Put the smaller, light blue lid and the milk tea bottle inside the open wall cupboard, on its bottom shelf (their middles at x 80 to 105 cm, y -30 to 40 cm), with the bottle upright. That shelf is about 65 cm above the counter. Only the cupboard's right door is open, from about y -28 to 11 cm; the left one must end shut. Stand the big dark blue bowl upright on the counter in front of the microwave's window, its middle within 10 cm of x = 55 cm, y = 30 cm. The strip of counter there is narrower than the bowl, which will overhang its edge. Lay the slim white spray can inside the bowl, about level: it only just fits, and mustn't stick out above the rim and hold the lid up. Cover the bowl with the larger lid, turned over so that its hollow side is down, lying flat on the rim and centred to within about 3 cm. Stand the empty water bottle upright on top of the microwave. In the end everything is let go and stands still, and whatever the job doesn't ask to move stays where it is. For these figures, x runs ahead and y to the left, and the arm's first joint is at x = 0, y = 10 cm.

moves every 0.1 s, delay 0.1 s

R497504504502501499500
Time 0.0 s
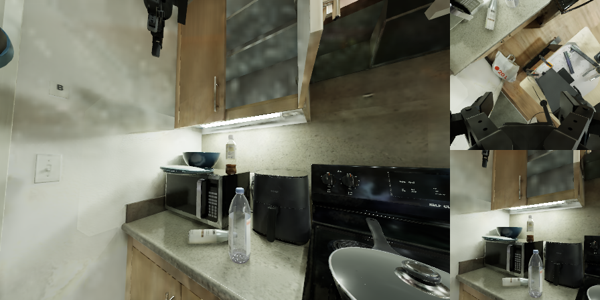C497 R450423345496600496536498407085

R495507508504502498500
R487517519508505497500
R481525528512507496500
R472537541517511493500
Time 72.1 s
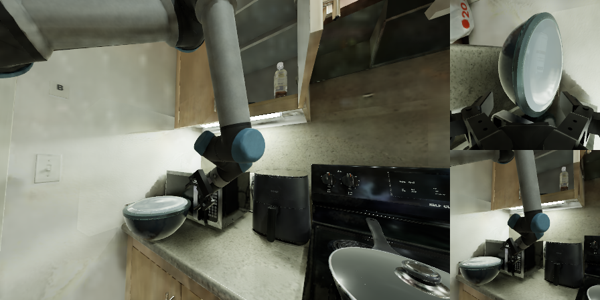C497 R464543402430557543451418530085

done
